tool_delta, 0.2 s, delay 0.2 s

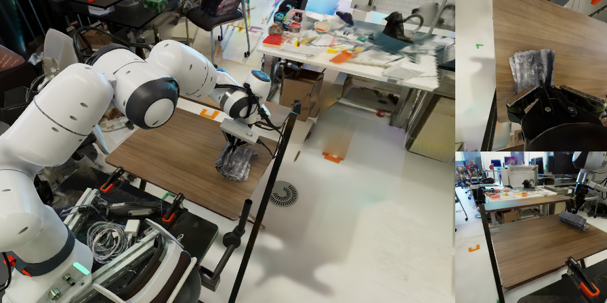R 16 853 861, -24 97 3, -90 -24 36, 9. Camera 946, -1 71 70, 100 1 0

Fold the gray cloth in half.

R478469502483494496491
